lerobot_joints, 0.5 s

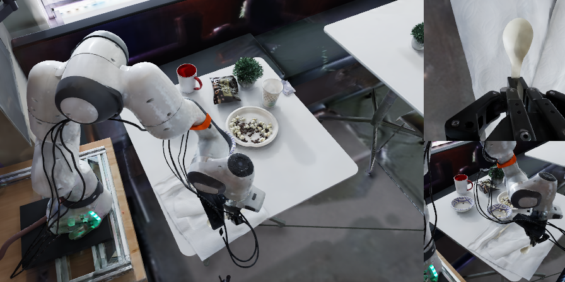R joints -12 18 -14 -138 12 155 -37, 433 -215 55, -2 3 -100, -4 100 3, 10. Camera 219 -604 1115, 21 54 -82, 93 -36 0
{"j1.pos": -11.6, "j2.pos": 18.5, "j3.pos": -13.6, "j4.pos": -138.2, "j5.pos": 12.2, "j6.pos": 154.6, "j7.pos": -36.6, "grip.pos": 11}

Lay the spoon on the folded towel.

{"j1.pos": -13.1, "j2.pos": 21.5, "j3.pos": -12.1, "j4.pos": -138.6, "j5.pos": 12.5, "j6.pos": 159.7, "j7.pos": -38.8, "grip.pos": 0}
